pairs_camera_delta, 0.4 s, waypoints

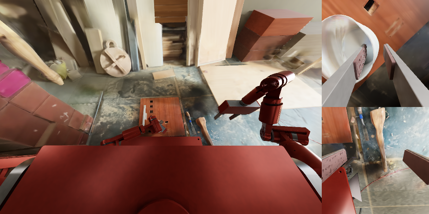R 414 72 596, 0 53 85, 100 1 0, 94. L -7 192 833, 15 39 91, 73 58 -37, 27. Base. Camera 928, 0 -53 -85

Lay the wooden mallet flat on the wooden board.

R: position x=+0 y=+0 z=+0 rotation rx=+0.0 ry=+0.0 rz=+0.0 | L: position x=+0 y=-6 z=-8 rotation rx=-0.7 ry=-0.5 rz=-0.2 grip=+18 | base forward=+0 left=+0 turn_left=+0.0
